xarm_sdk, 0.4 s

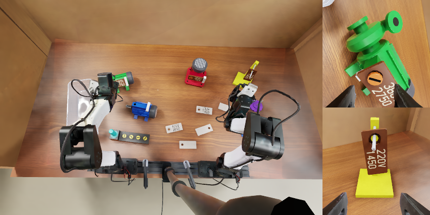R 388 -375 130, 86 -45 -23, -46 -89 0, 53. L 383 305 117, 65 22 -73, 76 -24 60, 37. Camera -37 23 930, 36 2 -93, 4 -100 -1
right.set_servo_cartesian([387.6, -374.6, 130.0, -179.6, -76.4, -27.7])
right.set_gripper_position(476)
left.set_servo_cartesian([382.5, 304.7, 117.4, 140.6, -18.8, 87.0])
left.set_gripper_position(331)

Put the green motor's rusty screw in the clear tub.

right.set_gripper_position(486)
left.set_servo_cartesian([391.5, 300.6, 106.9, 139.3, -20.7, 86.9])
left.set_gripper_position(341)
